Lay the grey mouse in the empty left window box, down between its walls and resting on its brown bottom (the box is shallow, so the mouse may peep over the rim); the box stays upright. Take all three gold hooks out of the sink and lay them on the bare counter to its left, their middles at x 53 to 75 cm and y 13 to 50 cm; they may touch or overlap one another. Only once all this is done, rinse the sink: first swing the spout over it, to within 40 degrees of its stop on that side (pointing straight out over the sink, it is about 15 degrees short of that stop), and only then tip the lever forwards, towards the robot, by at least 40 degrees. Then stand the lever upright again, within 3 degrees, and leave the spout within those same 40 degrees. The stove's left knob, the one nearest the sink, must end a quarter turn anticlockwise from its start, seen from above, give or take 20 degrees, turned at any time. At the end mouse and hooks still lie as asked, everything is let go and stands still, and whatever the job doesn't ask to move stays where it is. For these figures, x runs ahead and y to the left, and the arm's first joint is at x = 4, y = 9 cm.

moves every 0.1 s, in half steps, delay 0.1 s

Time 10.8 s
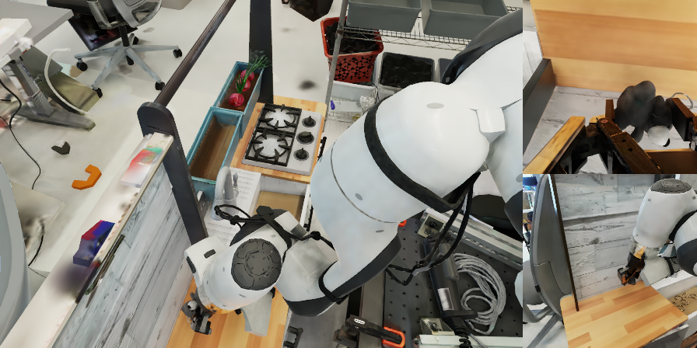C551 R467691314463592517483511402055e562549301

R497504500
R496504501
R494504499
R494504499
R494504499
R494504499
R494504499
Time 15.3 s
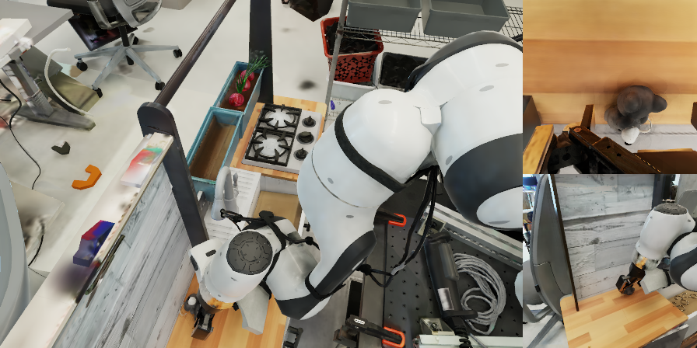C551 R467704314466594506481500402089e559560313

R489524506
R489524506
R489524506
R492518506
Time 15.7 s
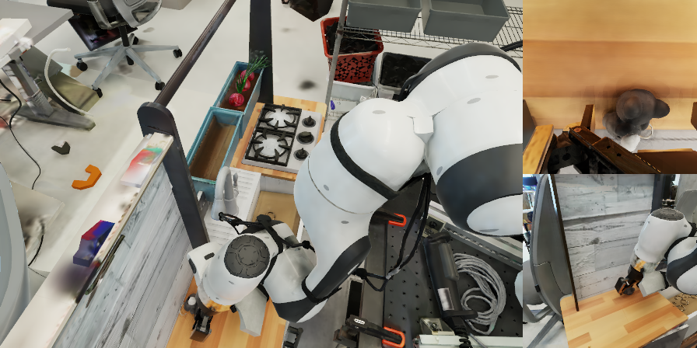C551 R466707314466594506481500402089e558563313

R495512507
R497506505500502500460
R498504507499502498460
R499502506500500497460
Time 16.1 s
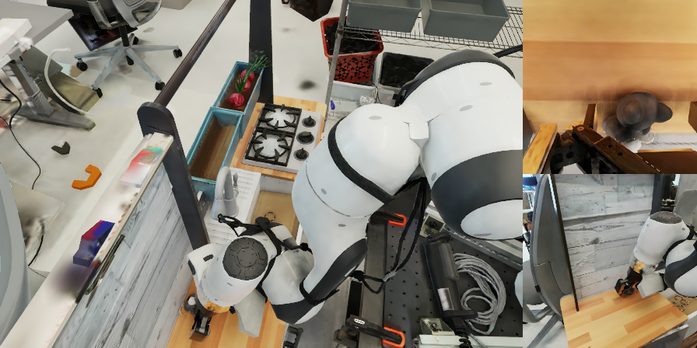C551 R465709314466594506481500402080e558565314

R499502506502500499460
R499502506502500499460
R500502503500500500460
R501502502500500500460
